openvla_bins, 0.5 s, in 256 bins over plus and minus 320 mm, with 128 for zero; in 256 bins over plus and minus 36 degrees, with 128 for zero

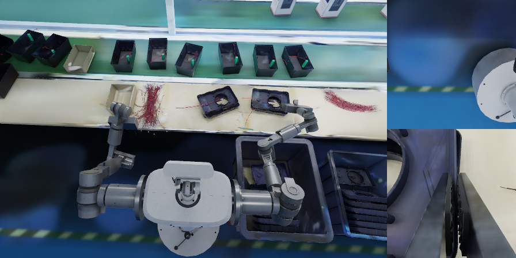R 678 -168 1512, 8 -30 95, 99 11 -5, 2. L -435 23 1447, -2 46 89, 100 5 -1, 94. Camera 1324, 1 -46 -89

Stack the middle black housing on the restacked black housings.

127 127 127 128 128 129 86 128 128 128 128 128 128 255
